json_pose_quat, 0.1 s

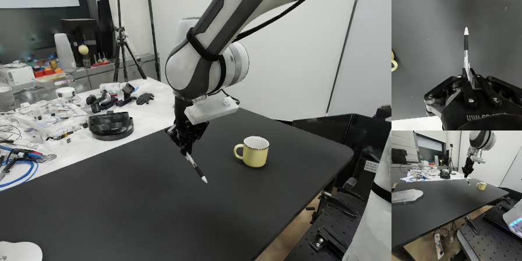R 484 12 174, 9 2 -100, 11 99 3, 13. Camera 27 419 559, 63 -62 -47, -70 -72 0
{"arm": {"position": [0.484, 0.012, 0.174], "rotation": [0.042, 0.053, 0.998, 0.011], "gripper": 0.013}}

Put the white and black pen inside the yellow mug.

{"arm": {"position": [0.490, -0.024, 0.191], "rotation": [0.088, 0.000, 0.996, 0.004], "gripper": 0.000}}
